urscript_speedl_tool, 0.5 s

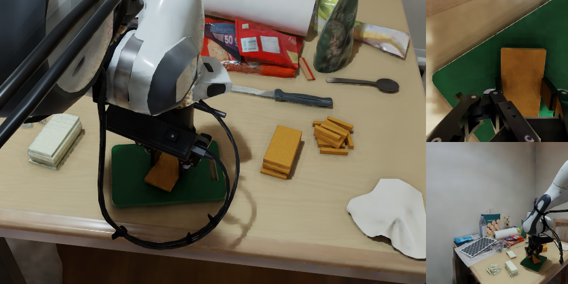R -21 717 569, 0 100 -3, -92 1 40, 48. Camera 743, 6 75 66, 100 -8 0

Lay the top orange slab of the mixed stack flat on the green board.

speedl(in_tool([0.000, 0.000, -0.002, 0.00, 0.00, 0.00]), a=5)
rq_move(17)
